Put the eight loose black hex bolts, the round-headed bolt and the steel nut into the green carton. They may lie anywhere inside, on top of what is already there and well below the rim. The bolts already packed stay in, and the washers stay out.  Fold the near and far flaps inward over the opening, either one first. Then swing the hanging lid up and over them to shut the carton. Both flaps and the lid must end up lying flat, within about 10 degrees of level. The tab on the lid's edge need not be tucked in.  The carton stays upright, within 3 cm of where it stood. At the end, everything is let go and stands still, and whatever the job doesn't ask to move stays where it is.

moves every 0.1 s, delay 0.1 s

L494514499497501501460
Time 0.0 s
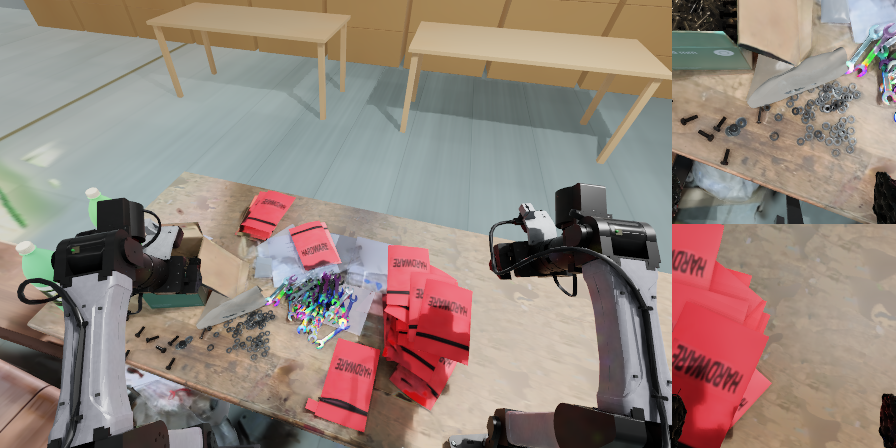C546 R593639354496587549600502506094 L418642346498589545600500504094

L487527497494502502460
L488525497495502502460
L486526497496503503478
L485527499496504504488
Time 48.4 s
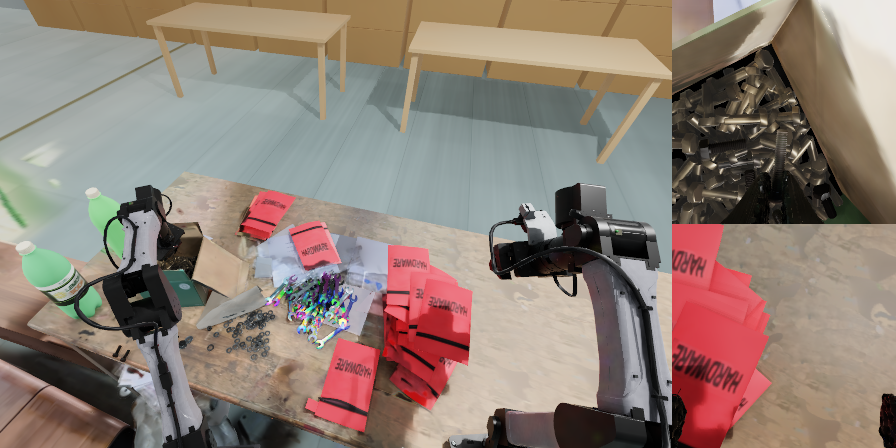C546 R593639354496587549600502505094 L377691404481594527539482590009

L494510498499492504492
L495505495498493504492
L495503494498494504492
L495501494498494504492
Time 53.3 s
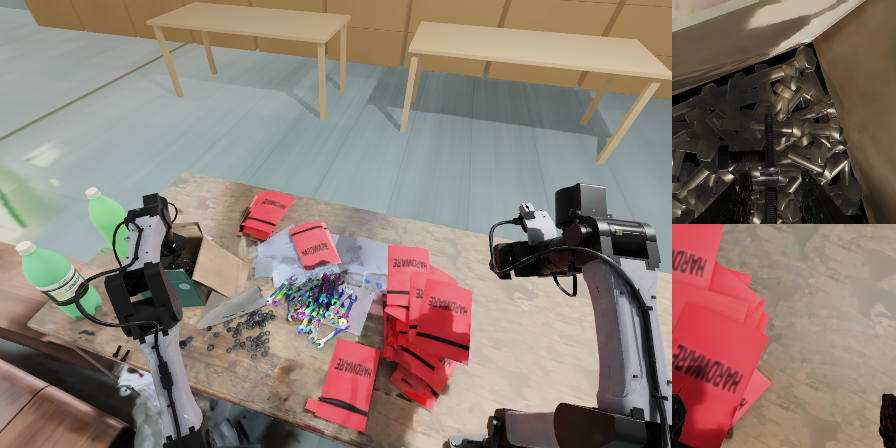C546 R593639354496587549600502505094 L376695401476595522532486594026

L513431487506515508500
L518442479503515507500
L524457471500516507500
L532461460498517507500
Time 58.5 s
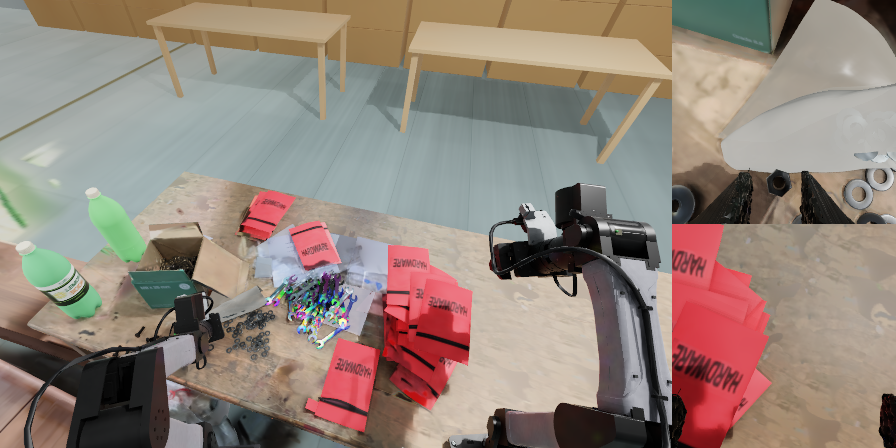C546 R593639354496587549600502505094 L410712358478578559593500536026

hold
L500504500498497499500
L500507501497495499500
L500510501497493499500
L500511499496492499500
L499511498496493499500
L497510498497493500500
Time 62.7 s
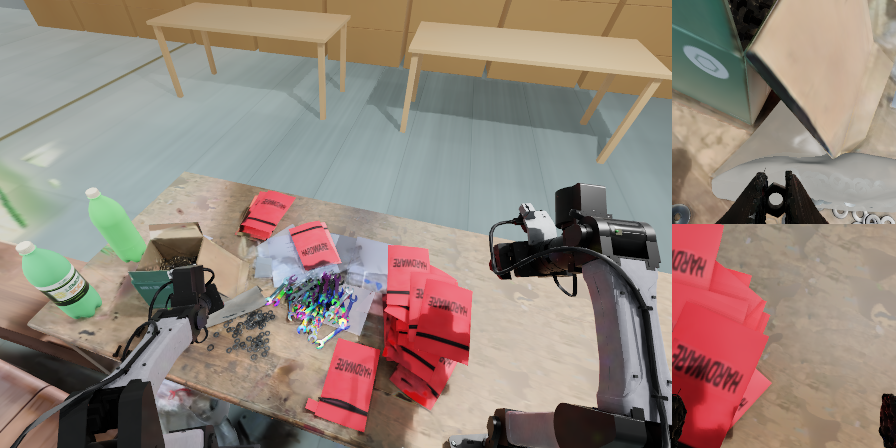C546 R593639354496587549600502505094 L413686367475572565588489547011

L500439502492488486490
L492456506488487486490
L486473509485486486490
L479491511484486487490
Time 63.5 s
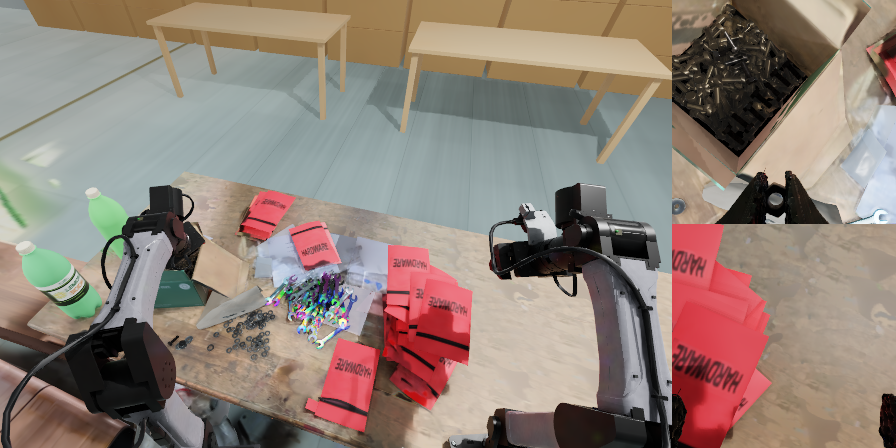C546 R593639354496587549600502505094 L403662383475584547571483569011

L474511521495488492490
L480509514497491494490
L482513513497490494490
L483515514498490494490
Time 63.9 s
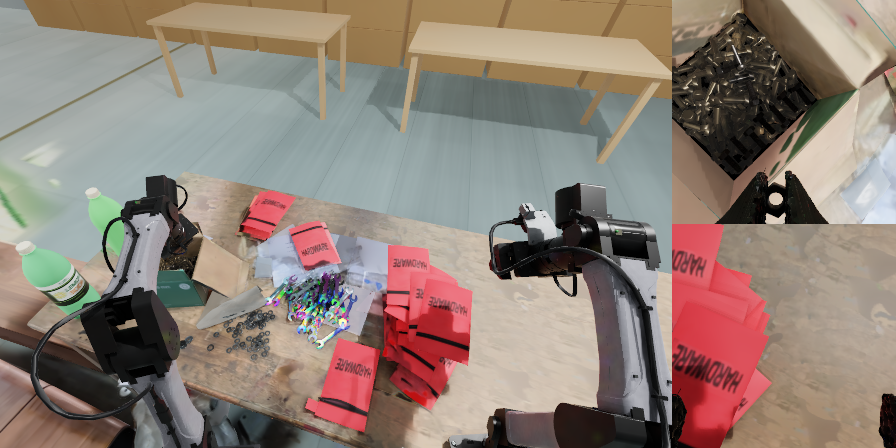C546 R593639354496587549600502505094 L396667391475588540563484576011

L478517523500488494490
L481516516499490495490
L482521512499489495490
L483523511499488495490
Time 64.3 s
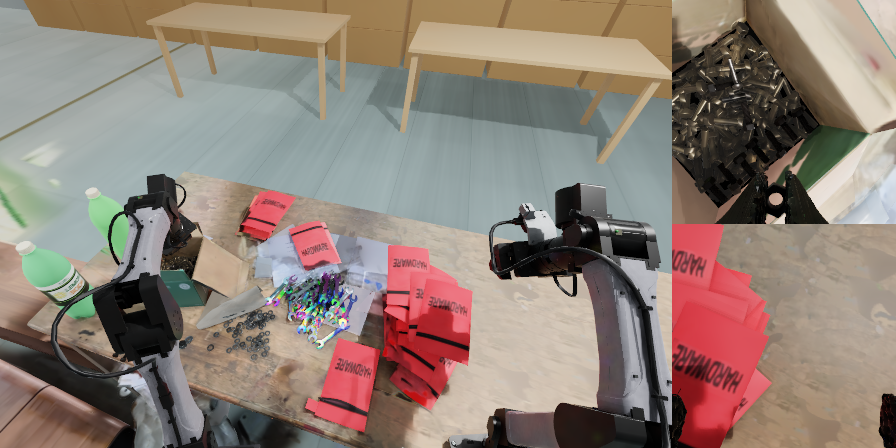C546 R593639354496587549600502505094 L391673398475590536555483582011

L480527515500486495490
L482523512500488496490
L482527506498488496490
L482526503498488496490
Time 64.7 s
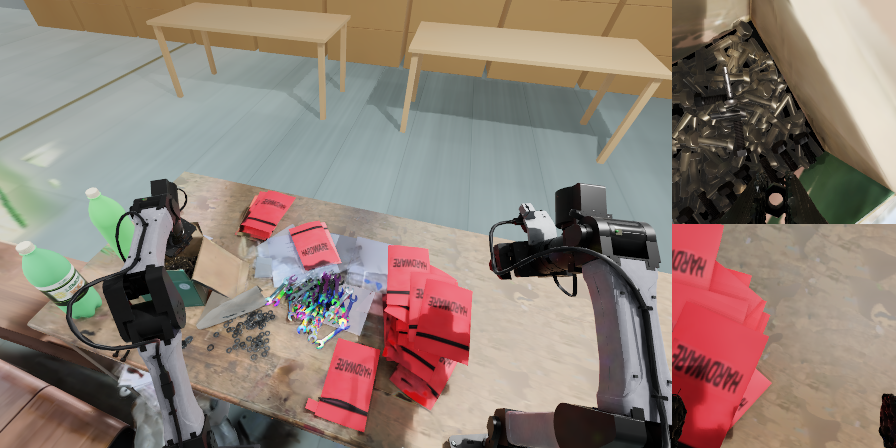C546 R593639354496587549600502505094 L387683402475592531546483587011

L481525502499488497490
L482525500498488497490
L486517500499491499490
L488512499500492499490
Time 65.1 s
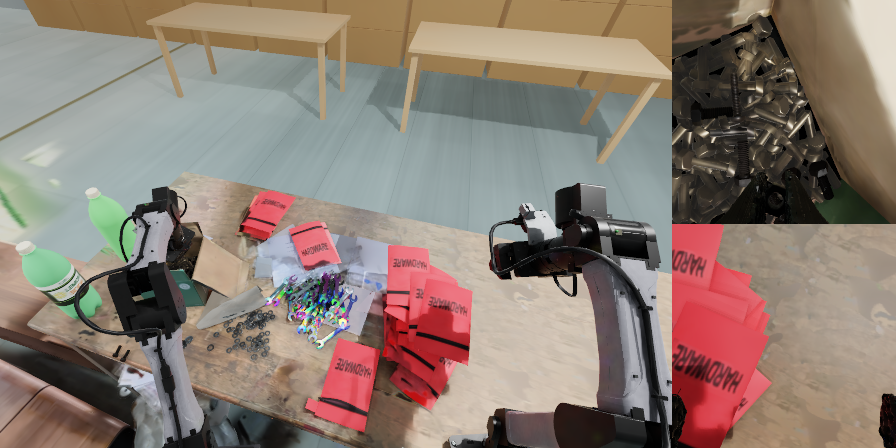C546 R593639354496587549600502505094 L383692403476594525537485592011

L488508497500493500490
L488508496499493500490
L487511495499494500490
L488513495498494500490
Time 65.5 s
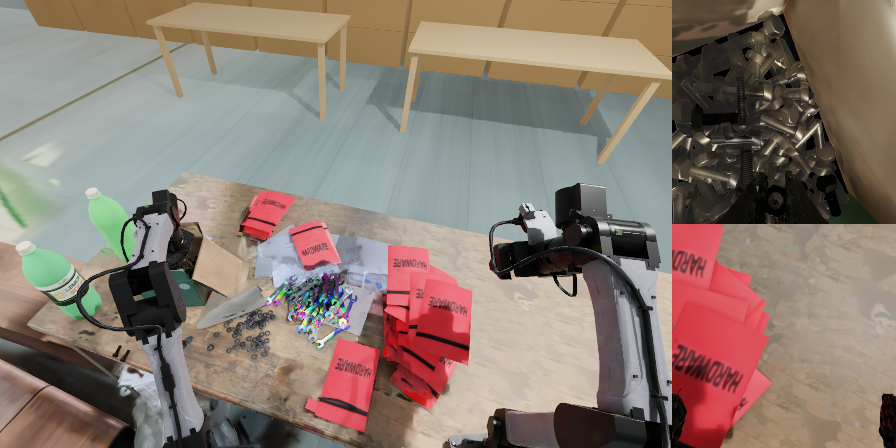C546 R593639354496587549600502505094 L382695403476594523533485593011

L489511495498494500490
L489512494498495500490
L489512494498495500490
L490509494498495501490
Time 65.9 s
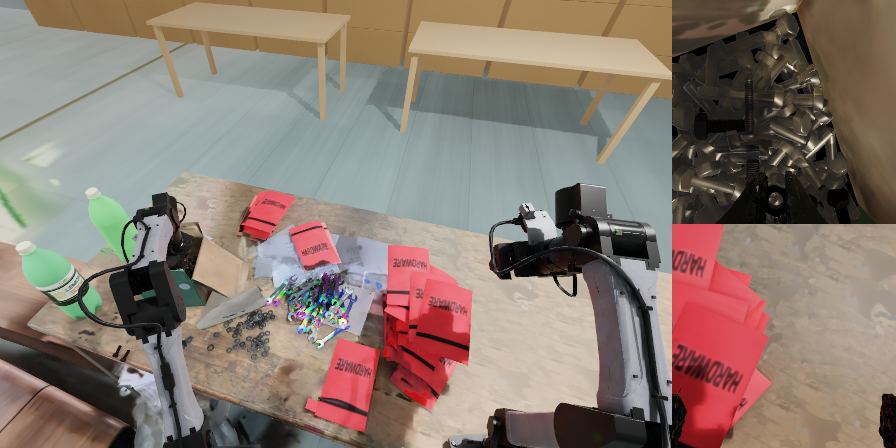C546 R593639354496587549600502505094 L381697402477595522530486594011

L491508495498496501490
L492508495498496501490
L492507495498497501490
L492506496498497501490
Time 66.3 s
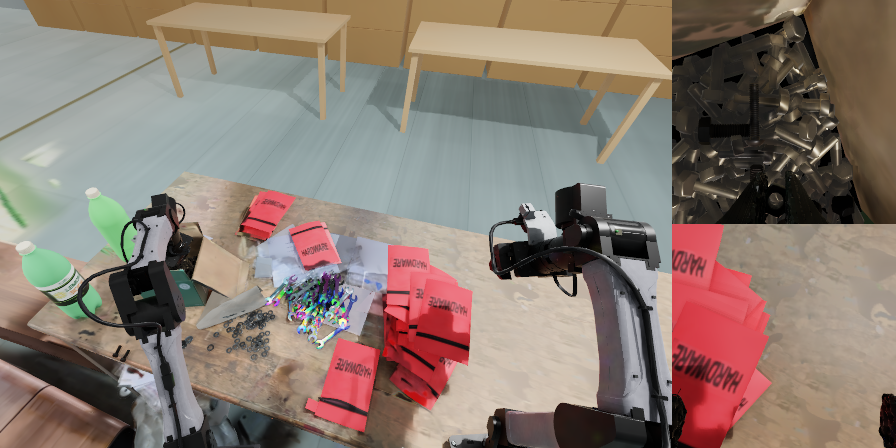C546 R593639354496587549600502505094 L381698402477595521529486595011

L492506496498497501490
L493505496499497501490
L494501497
L497498498
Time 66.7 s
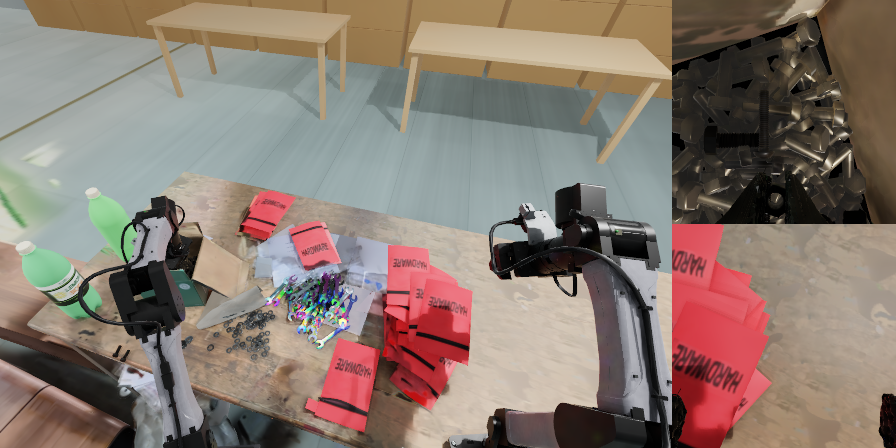C546 R593639354496587549600502505094 L379700401476595519527488595011

L499498499
hold
L501498500
L501498500
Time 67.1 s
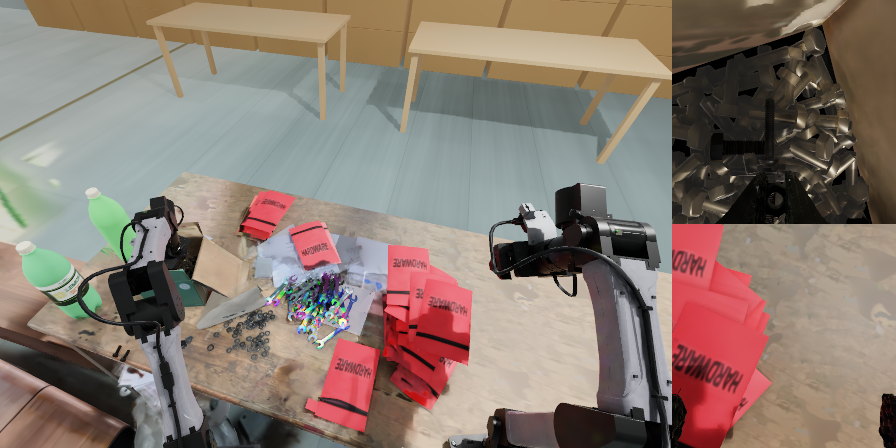C546 R593639354496587549600502505094 L379700401476595519526488596011

L501497500
L501497500
L501496500
L501496501
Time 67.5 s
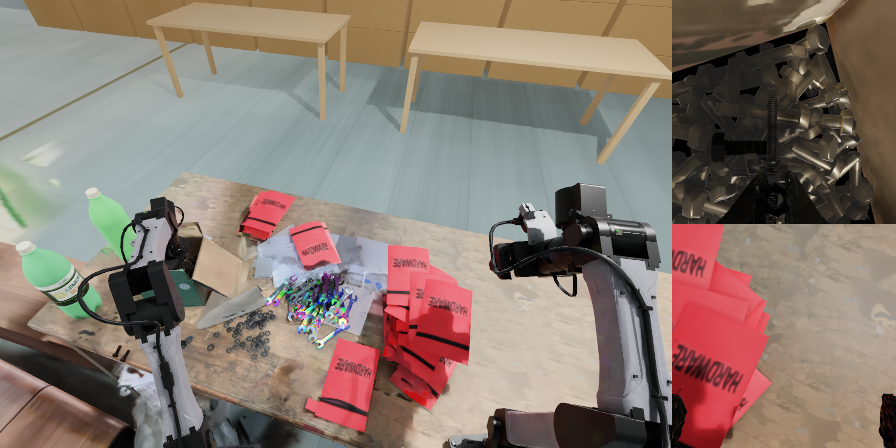C546 R593639354496587549600502505094 L379701401476595518526488596011

L500496501
L500495501501501500514
L500496501501501500514
L501496501501501500512
L501496501
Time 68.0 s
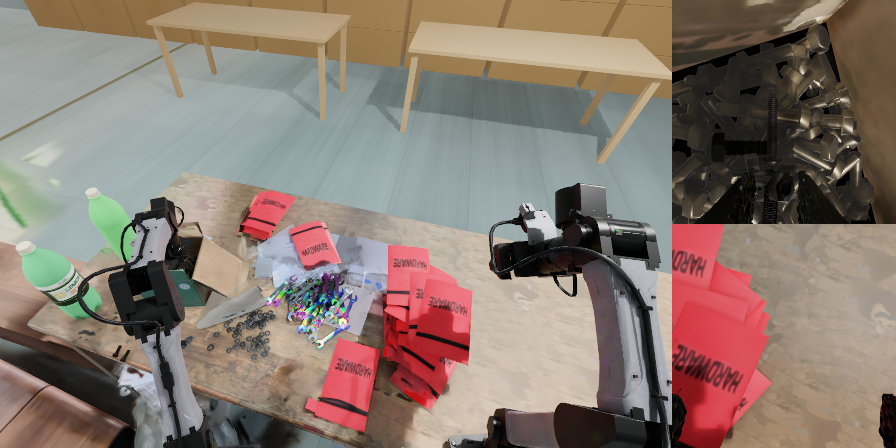C546 R593639354496587549600502505094 L379701401476595518526488596023

L501496501
L501496501
L501496501
L501496501
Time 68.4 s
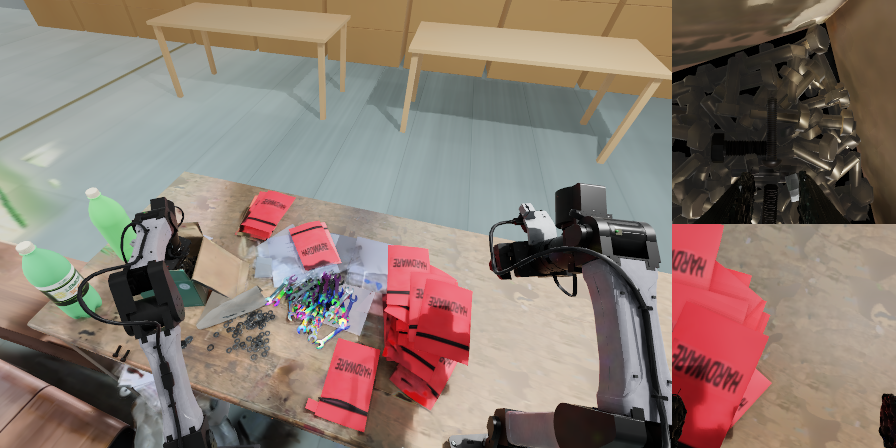C546 R593639354496587549600502505094 L379701401476595518526488596024

L501496500
L501496501
L501496501
L501497500
L500497501
L501498500
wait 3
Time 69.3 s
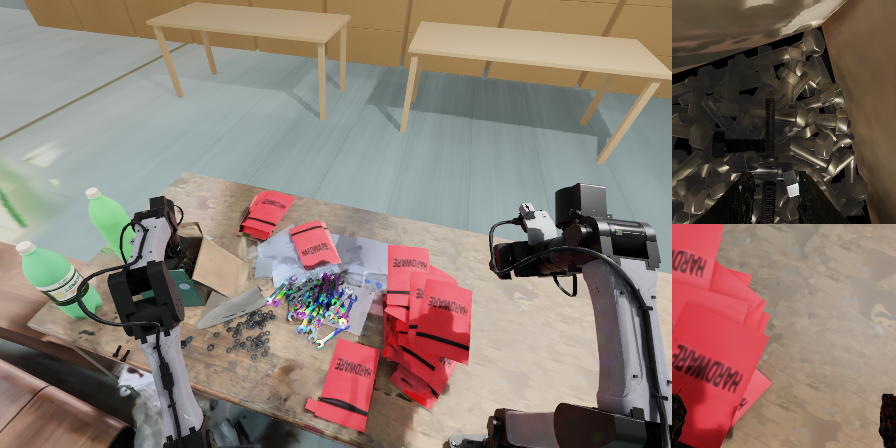C546 R593639354496587549600502505094 L379700401475595519526488596024

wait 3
L499490503502503501500
L498477507504507503500
L495460508506513505500
L492446509508517506500
L488435503510520508500
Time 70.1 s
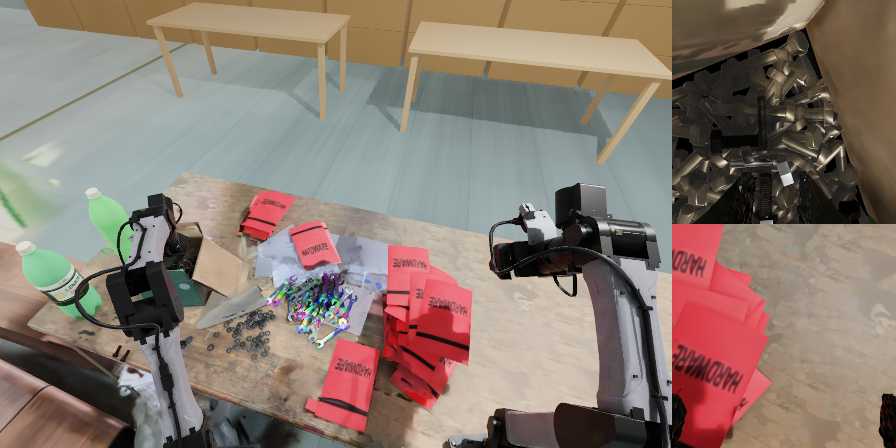C546 R593639354496587549600502505094 L379695402475594523534486593024

L486432494509522508500
L484437482506524509500
L483445475504526509500
L484458466501528510500
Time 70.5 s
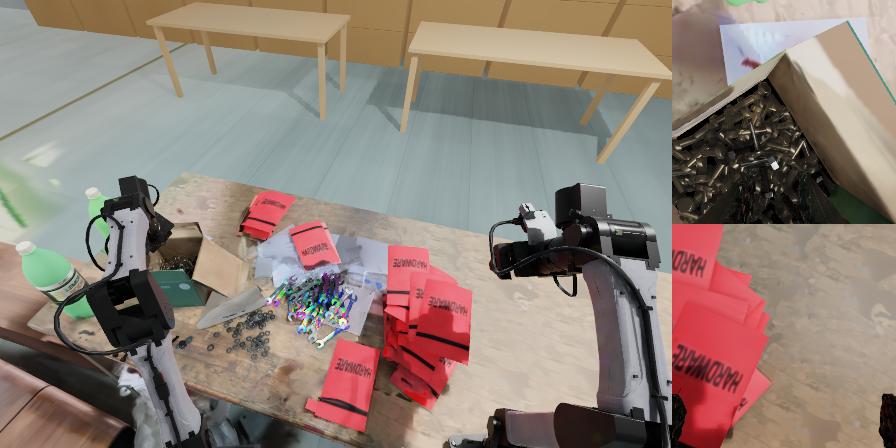C546 R593639354496587549600502505094 L373673401473588540554479582024

L484468460499528510500
L485477461498527509500
L486481466500526510500
L490487474500523508500
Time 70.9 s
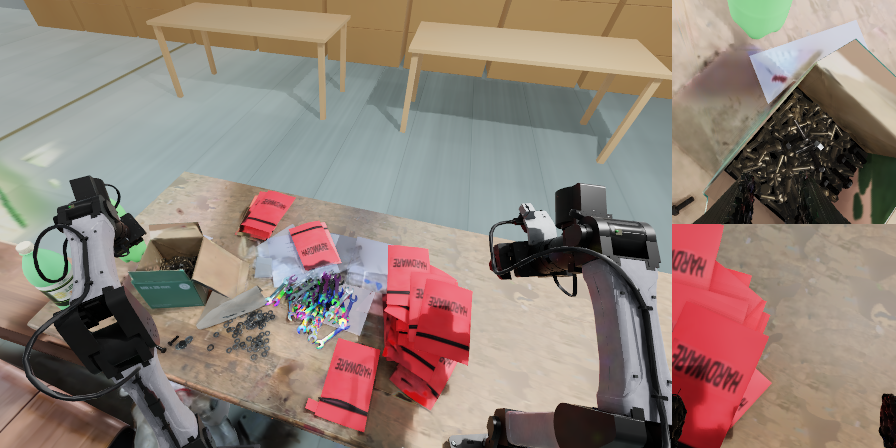C546 R593639354496587549600502505094 L366660386475585546573485567024

L491494473500523508500
L489494473501523509500
L491498477501519508500
L490500477503520509500
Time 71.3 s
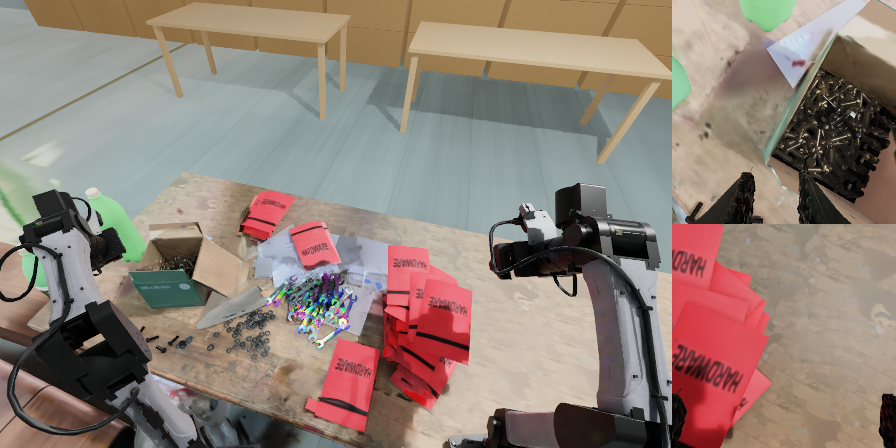C546 R593639354496587549600502505094 L363658374478585548585492552024

L491505477503522510500
L493506483503519508500
L491512485503519508500
L492519489504521509500
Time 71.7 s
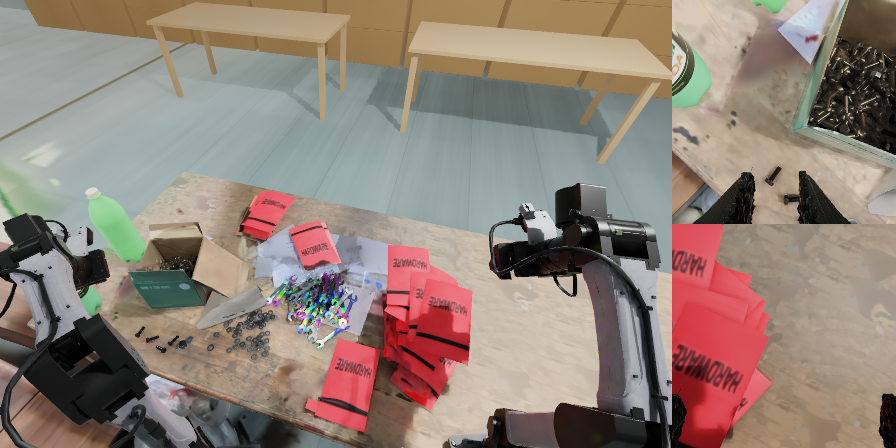C546 R593639354496587549600502505094 L360661363481584551592498538024

L495519492504518507500
L494523495504518506500
L495525500505520506500
L497525501505518505500
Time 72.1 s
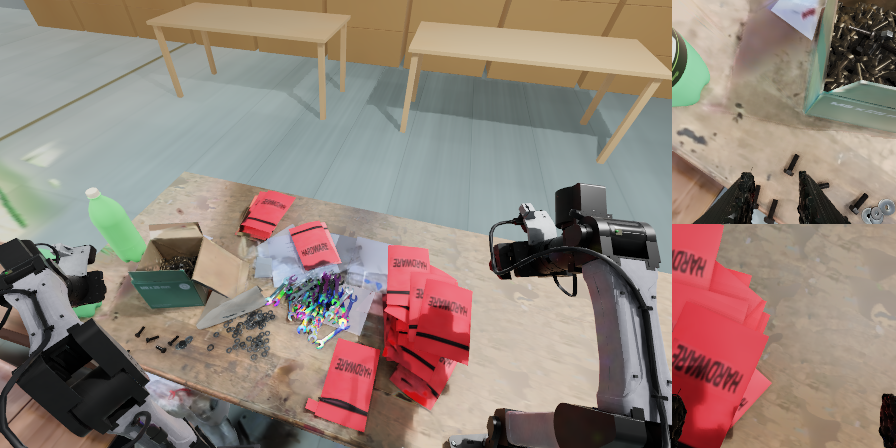C546 R593639354496587549600502505094 L359669358485583553597502523024

L498530502505518504500
L499533505505518504500
L499534507505517503500
L501539508505516502500
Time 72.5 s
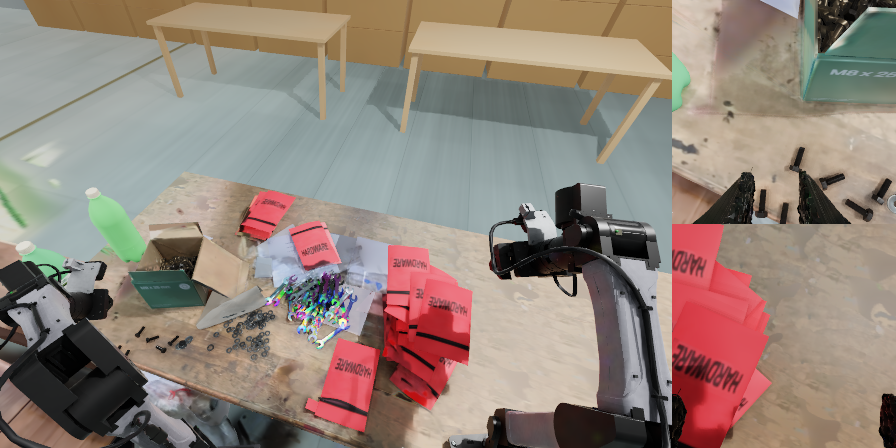C546 R593639354496587549600502505094 L360679355491582556600505508024

L501544510505516501500
L502547510504515499500
L503552511503515497500
L504551511503514497500
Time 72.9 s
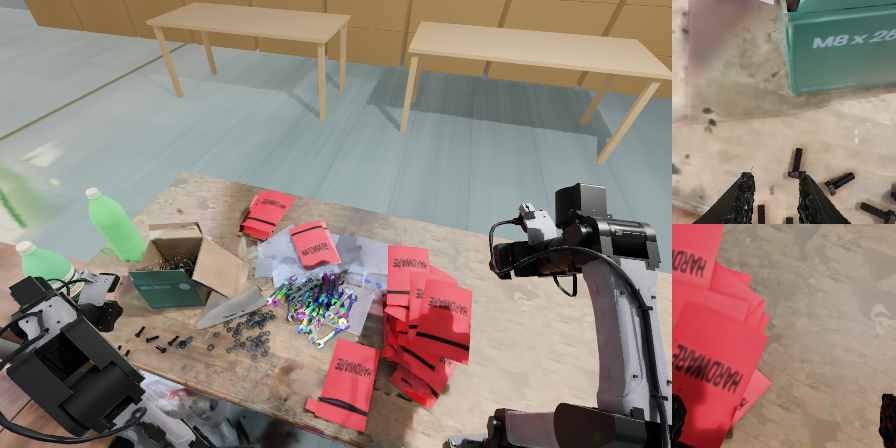C546 R593639354496587549600502505094 L361689355497581559599508494024

L505544510503512497500
L506540509503510497500
L506535509503509497500
L506532509503508496500
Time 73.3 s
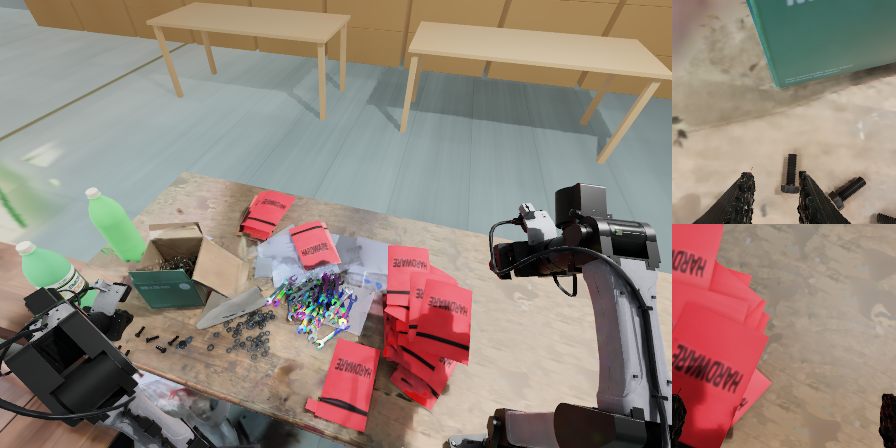C546 R593639354496587549600502505094 L363699357503580560598509482024

L506531508502506494500
L506530506501504493500
L506528505500503493500
L506528504499502492500
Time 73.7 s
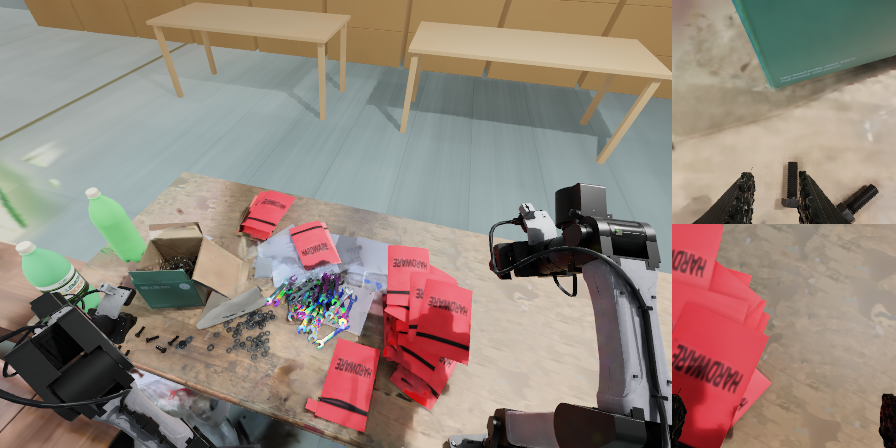C546 R593639354496587549600502505094 L363703358505580560597510479024

L506528503499502492500
L506528503499501492500
L506527503499501492500
L506524503500501493500
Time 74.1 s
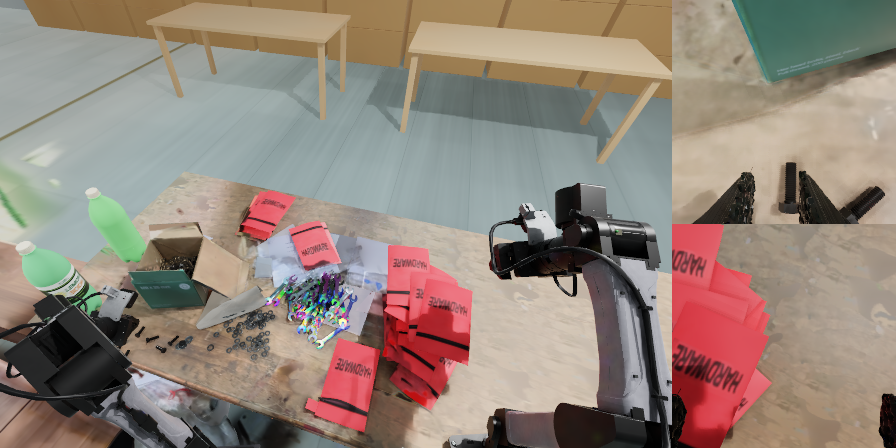C546 R593639354496587549600502505094 L362706358506580559597508479024

L507522503500501492500
L507520502500501493500
L508520503500501493500
L507519502500501493500
